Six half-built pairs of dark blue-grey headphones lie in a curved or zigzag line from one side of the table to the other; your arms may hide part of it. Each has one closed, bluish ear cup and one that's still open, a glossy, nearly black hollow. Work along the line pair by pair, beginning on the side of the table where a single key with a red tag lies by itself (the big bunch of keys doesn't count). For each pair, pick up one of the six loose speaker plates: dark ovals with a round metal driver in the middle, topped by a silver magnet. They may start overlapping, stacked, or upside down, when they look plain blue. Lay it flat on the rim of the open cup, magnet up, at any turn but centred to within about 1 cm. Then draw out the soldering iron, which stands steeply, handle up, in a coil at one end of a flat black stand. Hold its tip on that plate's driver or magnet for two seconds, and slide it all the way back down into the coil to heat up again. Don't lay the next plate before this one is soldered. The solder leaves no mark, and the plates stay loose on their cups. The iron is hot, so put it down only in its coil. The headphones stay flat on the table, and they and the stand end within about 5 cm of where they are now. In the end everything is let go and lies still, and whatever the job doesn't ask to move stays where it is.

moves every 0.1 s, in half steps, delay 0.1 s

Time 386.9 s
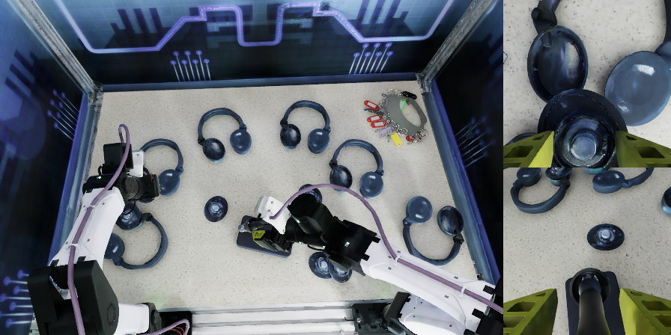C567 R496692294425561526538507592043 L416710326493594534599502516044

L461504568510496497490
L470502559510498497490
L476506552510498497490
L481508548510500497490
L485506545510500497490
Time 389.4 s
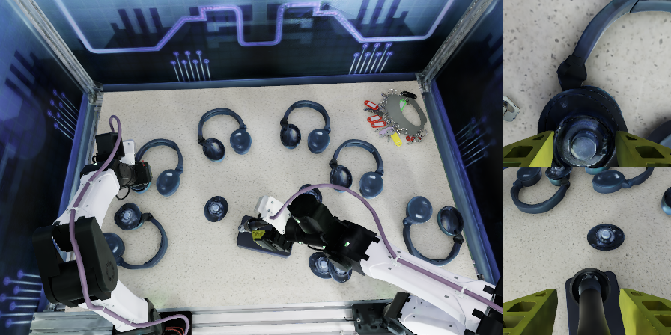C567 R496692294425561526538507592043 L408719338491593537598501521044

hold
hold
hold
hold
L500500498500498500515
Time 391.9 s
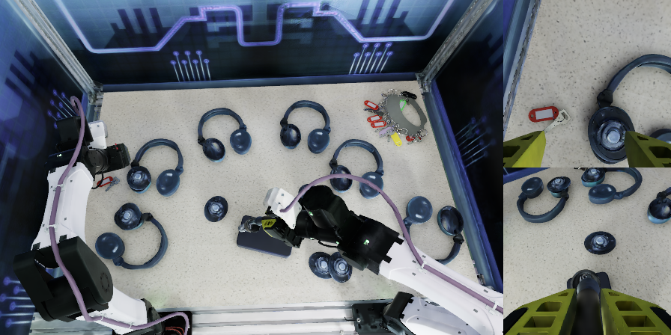C567 R501678294425560528540507592016 L396696342486587547596501527058

R549414475 L502444498508506503500
R539444474496496496490 L504448498508506503500
R525450476496496496490 L502448500508504503500
R512454479496496496490 L502448502510504503500
R487448493498496500490 L502448502510504503500
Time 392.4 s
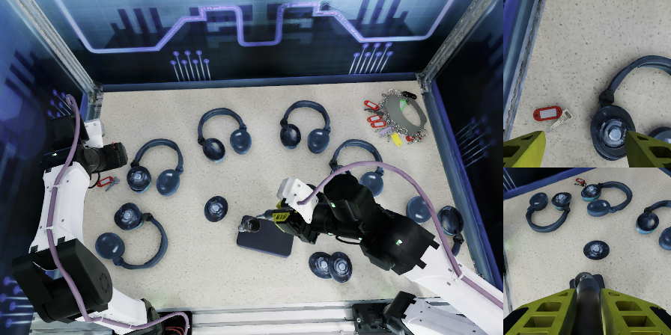C567 R506663294424558529540506591016 L396694342487587547597501526058

R465452504500498502490 L502454502510504503500
R440482516500500502490 L500468500506502503500
R428502519500502502490 L500486500
R427504521
R424494530507506511490 L500508498
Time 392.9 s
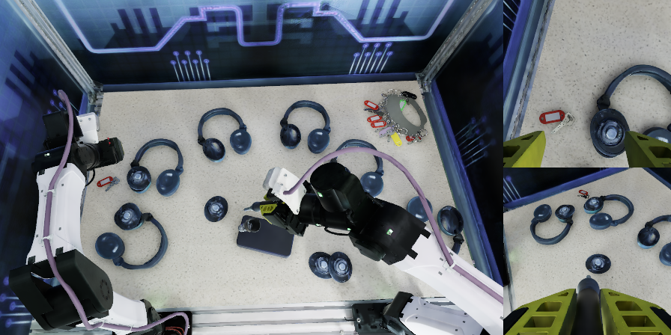C567 R498658297423558528538506592016 L396687342486585551597501524058

R418484538510508515490 L500508500
R411486539512508517490 L500506502
R430484531510508515490 L500506502
R432486531510508515490 L500506502
R428488533512508515490 L500506502
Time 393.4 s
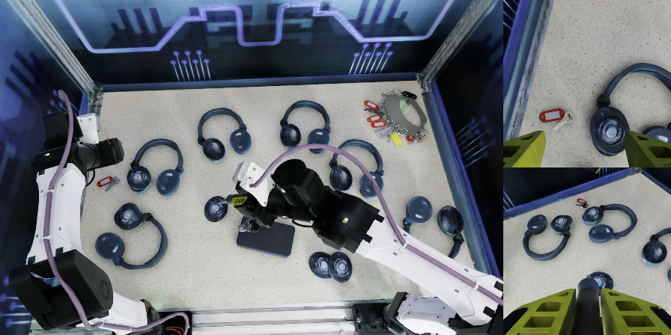C567 R484662302422555530540506592016 L396687342486585551597501524058

R412494535512508517490 L498506502
R429496527510506515490 L500506502
R431496527508506515490 L500506502
R426492531510508517490 L498506502
R412492535512508519490 L498506502
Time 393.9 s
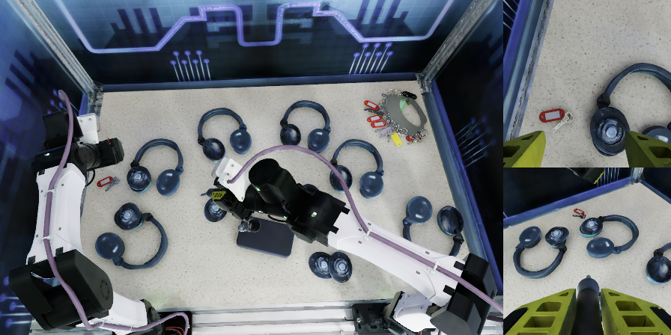C567 R472666308420550533541504591016 L396687342486585551597501524058

R427496525510506515490 L500506502
R429498525510506515490 L498504502
R425494528510508517490 L498506502
R412494535512508519490 L500504502
R429496525508506515490 L500504502
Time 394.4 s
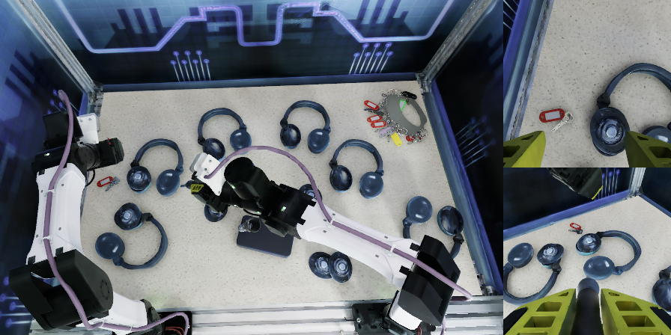C567 R459671314418544537542503591016 L396687342486585551597501524058

R429502523508506515490 L500504502
R425500524508508515490
R411500529510508517490
R429502521508506515490
R434508519507506513490
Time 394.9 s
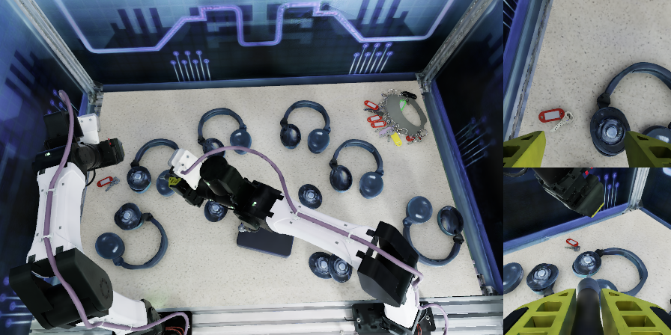C567 R445675320417538540543501590016 L396688342486585550597501524058

R429510523508508515490
R419508528508508517490
R419522522507506513490
R428530517505506511490
R440526514505506511490
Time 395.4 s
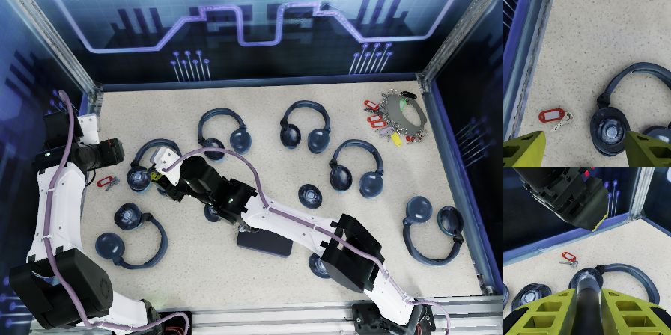C567 R432681326415533542545500589016 L396688342486585550597501524058

R453524509505506509490
R463520504503506506490
R468514501503506506490
R472508499503504506490
R476510496501504506490
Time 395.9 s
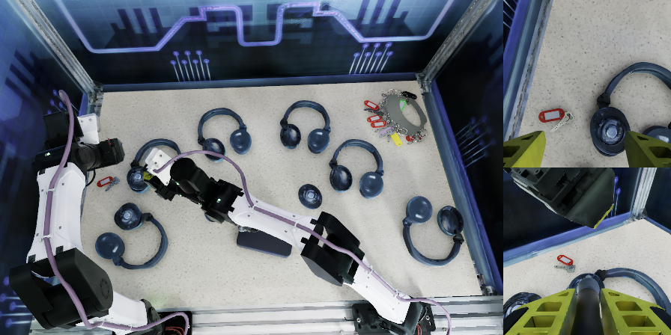C567 R426687329416531544546500589016 L396688342486585550597501524058

R481512494501504506490
R485516492
R485516492
R485518490500504502490
R487526491
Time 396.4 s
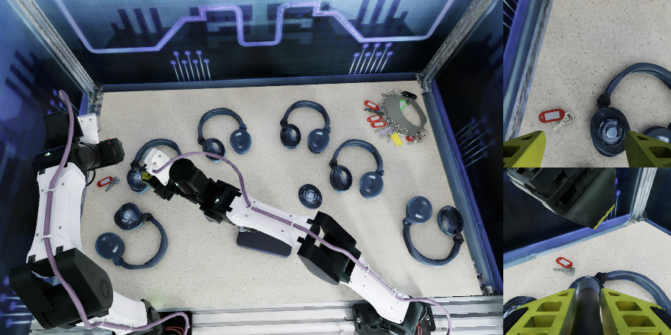C567 R425688329415529544546499589016 L396688342486585550597501524058

R487526489
R489522489
R489516489
R489514489
R489514489
R489514489
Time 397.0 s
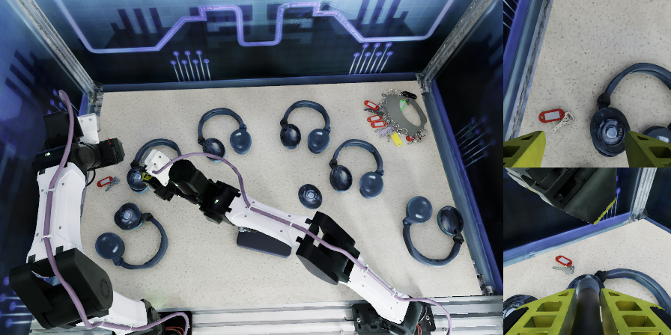C567 R424690329416530545547499588016 L396688342486585550597501524058

R491514491
R494512495
R498506500
R502500504
R502498504
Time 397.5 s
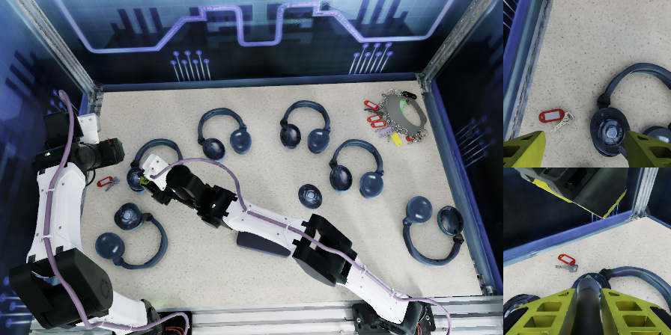C567 R423692327416530545547500588016 L396688342486585550597501524058

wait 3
R502506502
R504514502498500498490
R506524503498500496490
R508532501497500494490
R510538499497498494490
R508536499497498494490
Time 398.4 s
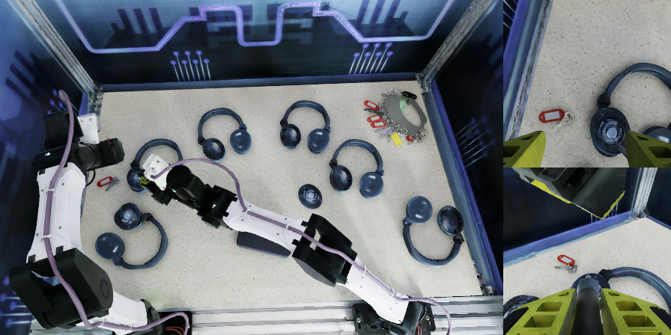C567 R423692327416530546548500588016 L396688342486585550597501524058

R506534499497498494490
R504528496497498494490
R506528497497498494490
R506532497495498491490
R506532497495498491490
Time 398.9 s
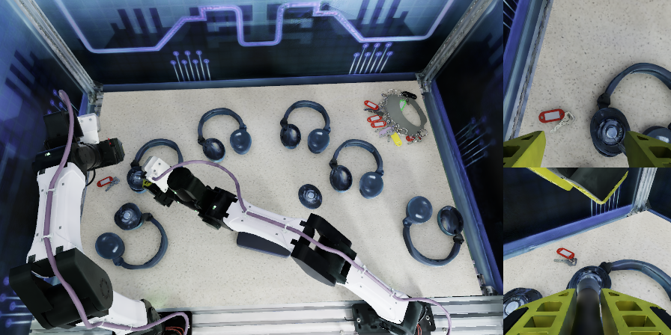C567 R424695327417532545548500588016 L396688342486585550597501524058

R506530497497498492490
R506526497497498494490
R506526497497498494490
R506526497497498494490
R504522496497498494490
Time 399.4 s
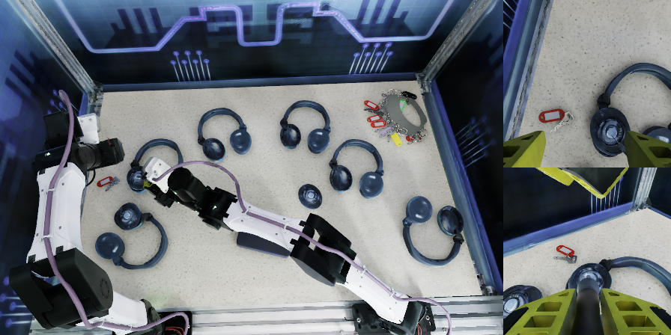C567 R424697327417533545548500588016 L396688342486585550597501524058

R504518498497498494490
R502514498
R502512498
R502512498
R502512498
R502512498
R502510498
R502512498
R502512498
R502510498
R502510498
R502510498
R502510498
R502510498
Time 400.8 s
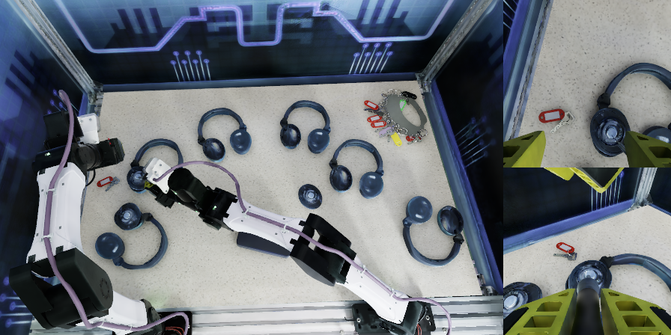C567 R424698327417534545548500588016 L396688342486585550597501524058

R502510498
R500504500500500500490
R500496500
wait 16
R498490502502500504490
R496480502503500506490
R494472503505500509490
R494464503507500511490
R494464503507500511490
R494464503507500511490
R494464503507500511490
R494464503507500511490
R494464503505500511490
R494466503505500511490
R494460503505500511490
R494454503505500511490
R500442500505500509490
R508430499505500509490
R525416491502500504490
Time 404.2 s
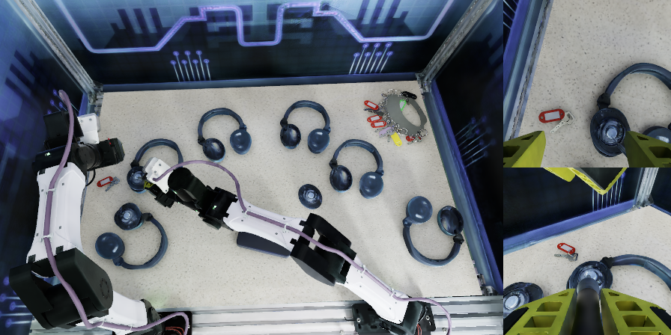C567 R424697327417534544547500588016 L396688342486585550597501524058

R544396484
R569376473500498500490
R585362471500498500490
R591372471498498500490
R591396471498498498490
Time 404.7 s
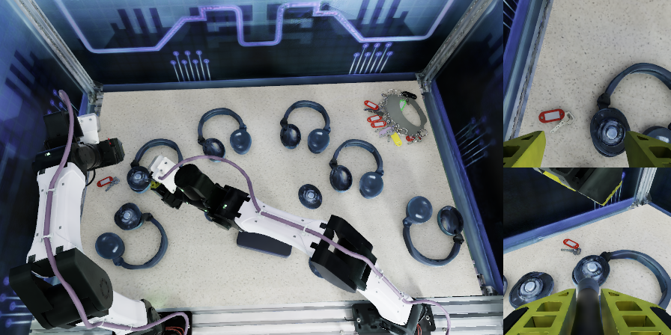C567 R433686322417538542545501589016 L396688342486585550597501524058

R590424467497498494490
R563456474497498494490
R563460472495498493490
R571454471495498493490
R588448465495498491490
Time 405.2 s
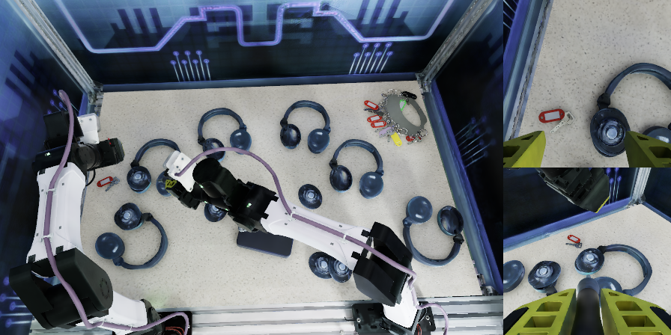C567 R445676317419543539544502590016 L396688342486585550597501524058

R571440475
R571436475500498500490
R576448470498498496490
R590460463495498491490
R569464471497498494490
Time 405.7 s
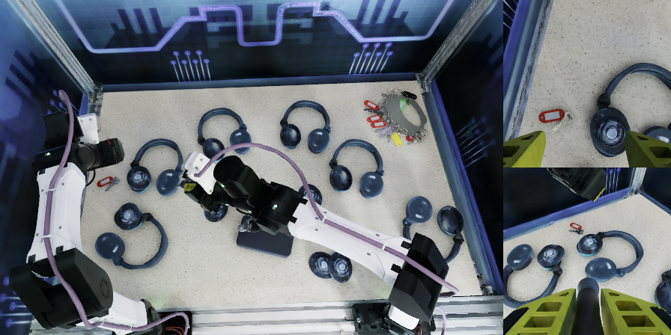C567 R458670313420548536543503590016 L396688342486585550597501524058

R572460469496498496490
R578466468495498493490
R593472459493498489490
R574470469497498494490
R574470467497498494490
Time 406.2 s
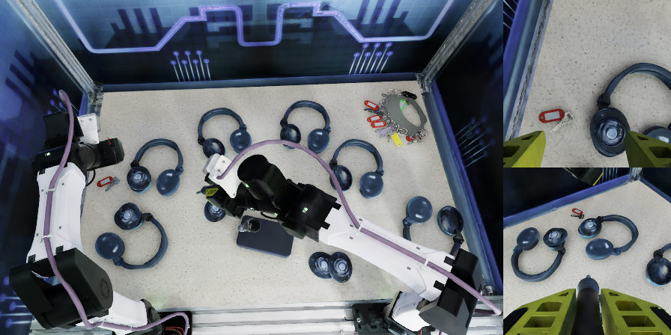C567 R471664308423554533542504591016 L396688342486585550597501524058

R578478464495496491490
R593486457493496489490
R574486465495498491490
R576484464497496494490
R579488460495496491490
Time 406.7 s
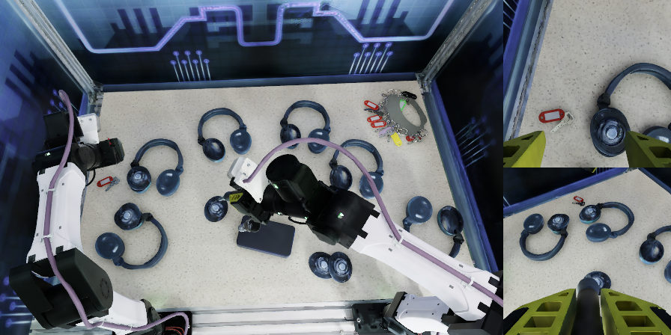C567 R484660303424558531541505591016 L396688342486585550597501524058

R593492455493496489490
R600492452493496487490
R596498452493494489490
R575508458493494489490
R560522462491496489490
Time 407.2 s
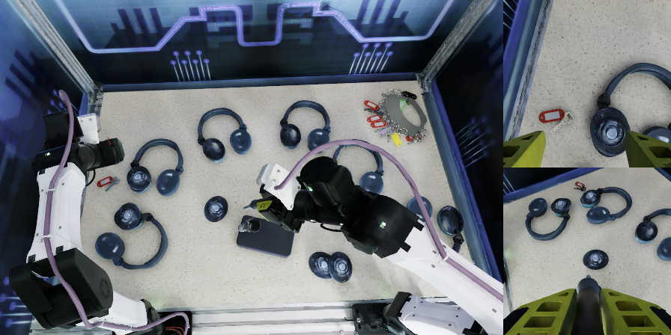C567 R499657297427563528540506592016 L396688342486585550597501524058

R548530465493496489490
R539528472495496493490
R528526479496498496490
R518522486
R513520487
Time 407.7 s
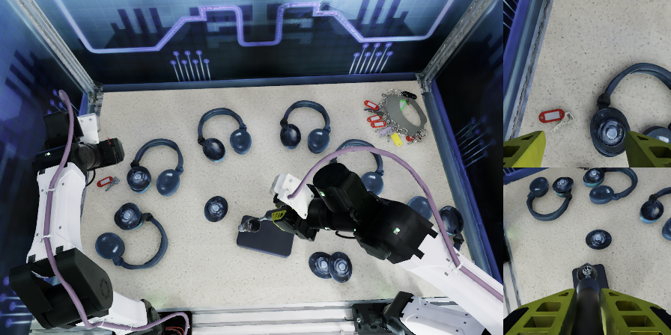C567 R506663293431568524539507592016 L396688342486585550597501524058

R507514491
R500504496504498504490
R496498498505498507490
R494496499507498509490
R492500501507498509490
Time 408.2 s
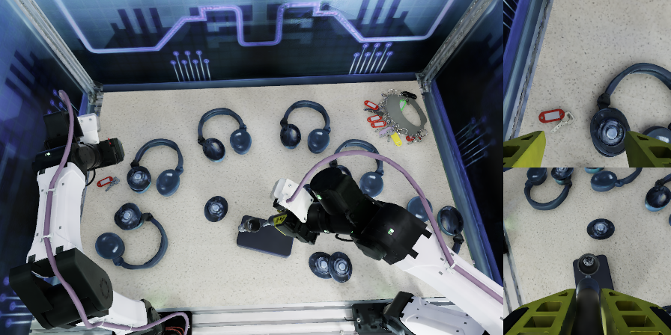C567 R507668292433571522539509592016 L396688342486585550597501524058

R490500499507498509490
R492492499507498509490
R492488499507498509490
R494486499505500507490
R494488497505500507490
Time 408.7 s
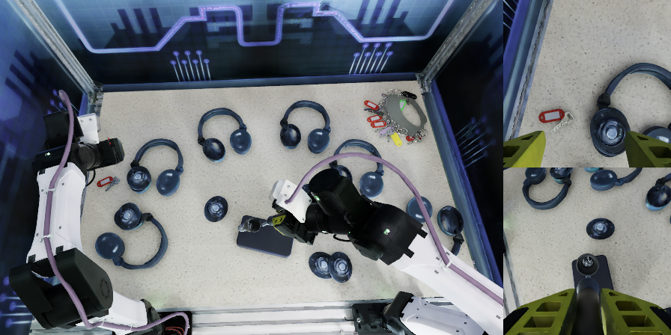C567 R506670293433571522539509592016 L396688342486585550597501524058

R496488498505500507490
R496488500505500507490
R498490500505500507490
R498490498504500504490
R500490498
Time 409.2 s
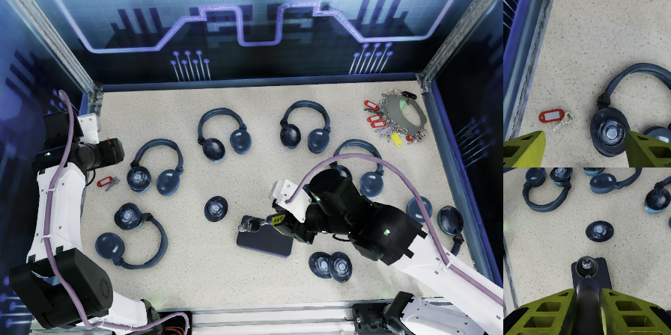C567 R506669293431569523539508592016 L396688342486585550597501524058

R498494498
R498498500
R500498500
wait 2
R498504500
R496508500500500502490
R490516501
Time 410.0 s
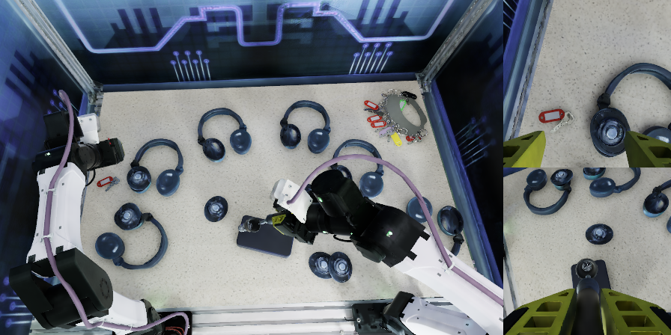C567 R506668293430568524538507592016 L396688342486585550597501524058

R486526501502500504490
R482530502
R481532506
R481526510
R481530512
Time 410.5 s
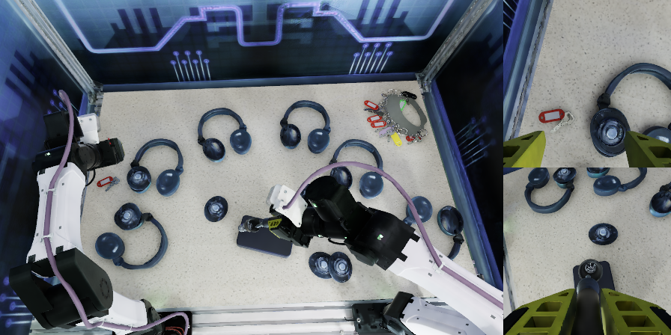C567 R504673292429567523537508593016 L396688342486585550597501524058

R483530512
R487532513
R491526513
R495526514498506496490
R497524512496506496490
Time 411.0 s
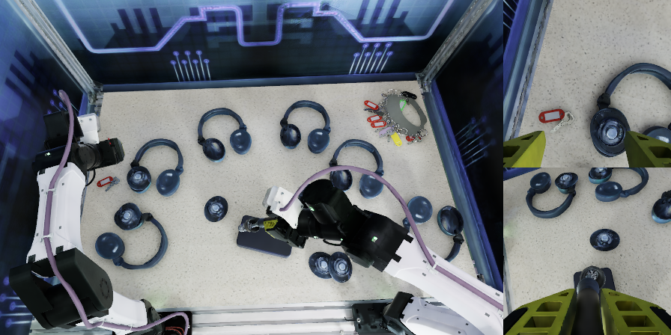C567 R501674292427564523536507593016 L396688342486585550597501524058

R499526512496506496490
R499526510497504494490
R499526510497504494490
R499526510497504494490
R499520508
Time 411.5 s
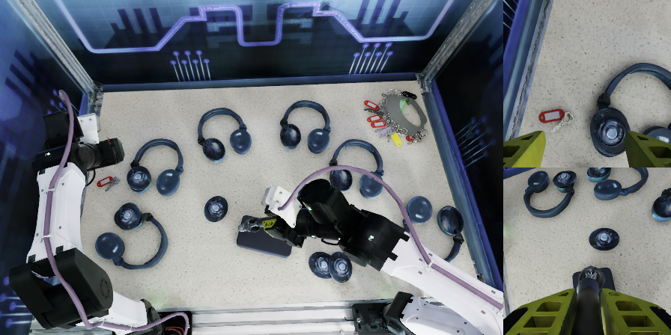C567 R501676293428565523537508593016 L396688342486585550597501524058

R495518506
R491518505
R489524505
R485528505
R483532506
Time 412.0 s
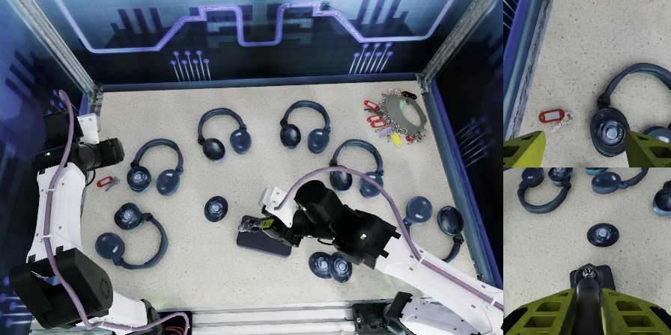C567 R500681294429567524538508592016 L396688342486585550597501524058

R481530506
R483522506
R485518507
R487514507
R487516505
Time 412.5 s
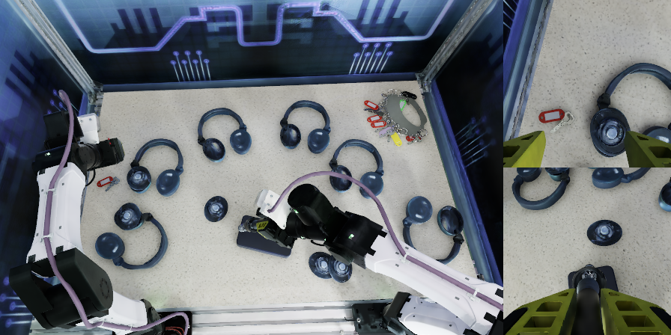C567 R498686294429567523538508592016 L396688342486585550597501524058

R490516503
R490512503
R492512503
R492514503
R494512503
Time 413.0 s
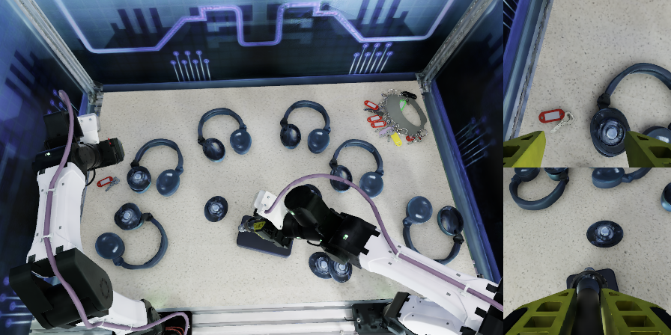C567 R496689295429566524538508592016 L396688342486585550597501524058

R496508502
R498504502
hold
hold
hold
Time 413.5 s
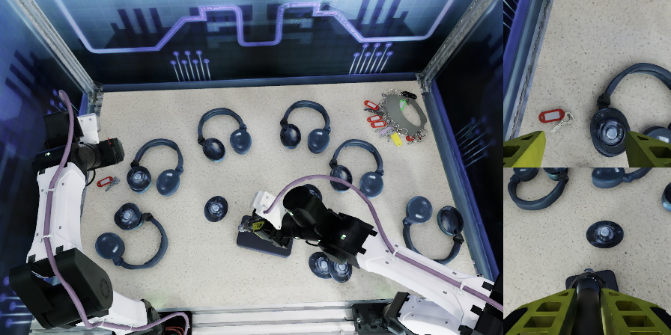C567 R495690295429566524538508592016 L396688342486585550597501524058

R498502500500500500529 L506504497500502500500
R500504500500500500529 L515506493500506500500
R500502500500500500522 L536514486500514500500
R502504498 L555522478498520500500
R504506498502500502500 L578526466498530500500
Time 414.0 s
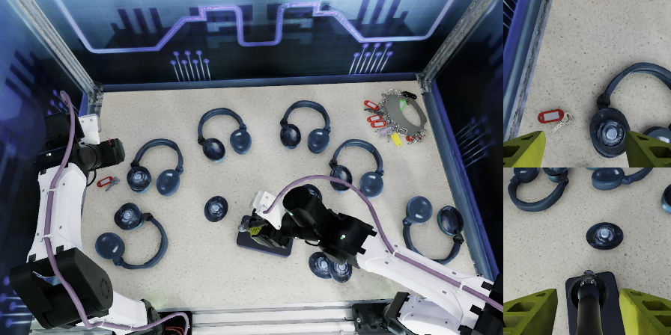C567 R495690295428565524538508592043 L397690342487586550597501523058

R506508499503500508500 L590516465502536500500
R506506499503500510500 L584504471506536501500
R504492500507502515500 L583504472506536501500
R500476504508500519500 L587510473506538499500
R502470504510500521500 L594518468504540498500
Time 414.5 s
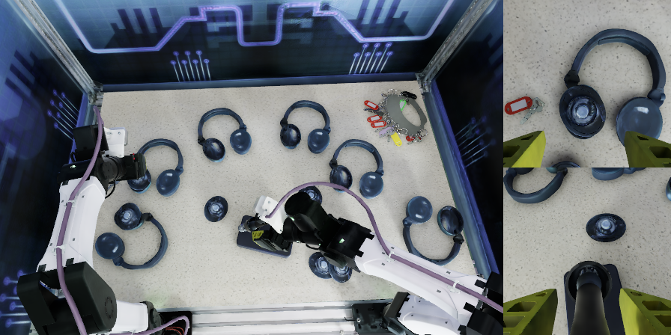C567 R496695294428565525539508592043 L411695336495587549600502506058

R502468502508500517500 L575512472504534498500
R498462502506498517500 L575510474504534498500
R498460504507498515500 L577510472504534498500
R498464502505498513500 L590518465502538498500
R502468500503498510500 L576512468502532496500
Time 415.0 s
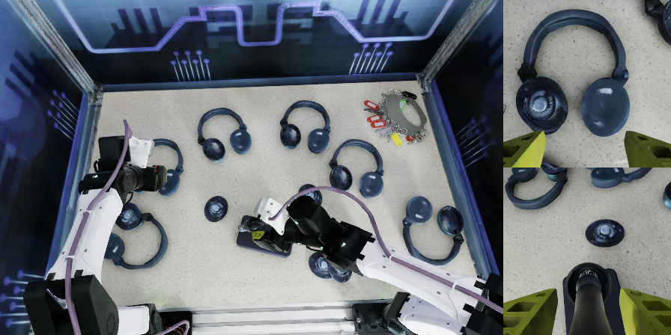C567 R496695294425561527538507592043 L425700331504588548599503487058

R502472500503498508500 L574514467502532496500
R502484500 L576514466504534496500
L591520461502538496500
L576514468502532496500
L572514469502532496500
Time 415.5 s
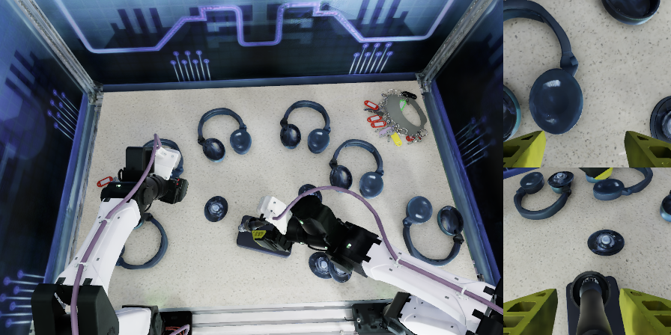C567 R496691294422557527537507593043 L440705326513588545595502469058

R502504500 L574516465502534496500
L587524459502538496500
L570516463502532496500
L566520467502530496500
L566526469502530496500
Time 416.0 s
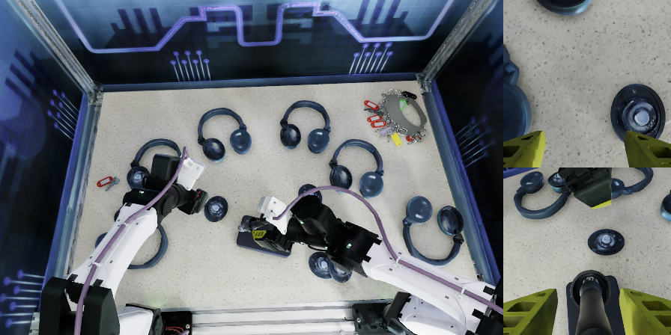C567 R496691294422557527537508593043 L453709322520589541588502453058

L566532467500528496500
L560542466498526496500
L547548471498522496500
L541554472496520498500
L529544477496516498500
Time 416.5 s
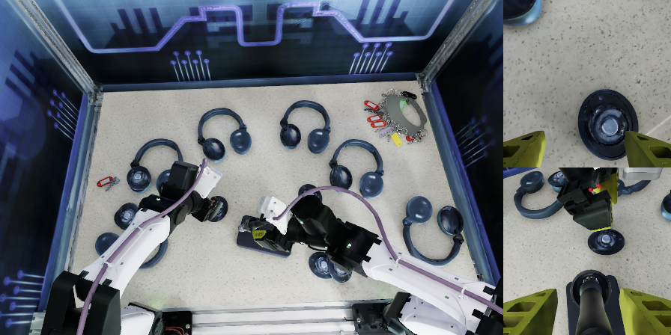C567 R496691294422557527537508593043 L463714318526588540581502442058

L520538482496514498500
L516536484498512496500
L514540479496512498500
L515542475494512497500
L514532477494510497500
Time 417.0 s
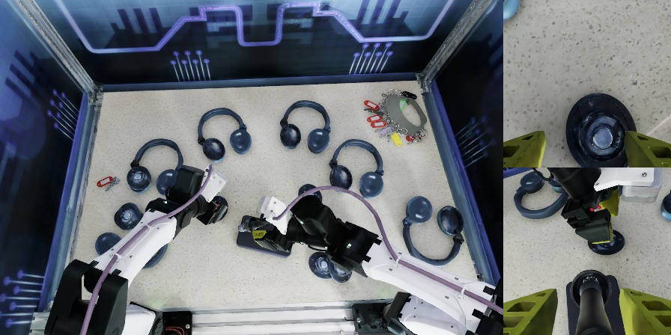C567 R496691294422557527537508593043 L465719318527588540580503439058

L512530479494510497500
L510532479494510497500
L508538477494508497500
L507536475494508497500
L507530475494508497500
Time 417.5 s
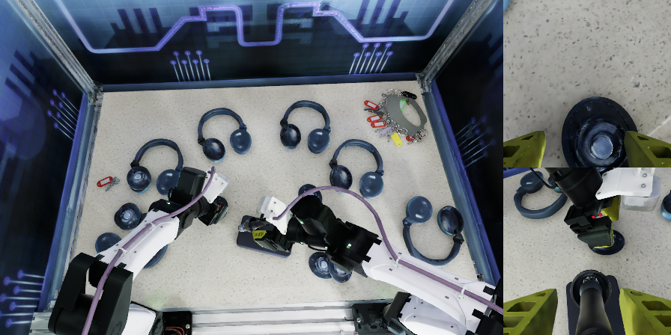C567 R496691294422557527537508593043 L466722318528588540579503439058

L508522479494508497500
L508520479494508497500
L506522477492508499500
L507520475492508499500
L506518477494508499500
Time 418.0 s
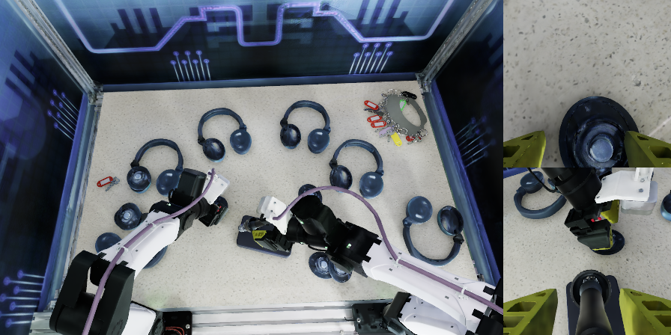C567 R496691294422557527537508593043 L466723318528587539579502438058

L504512482496506500500
L501510486496504500500
L499510486494502501500
L497510486494502501500
L497510488494500501500
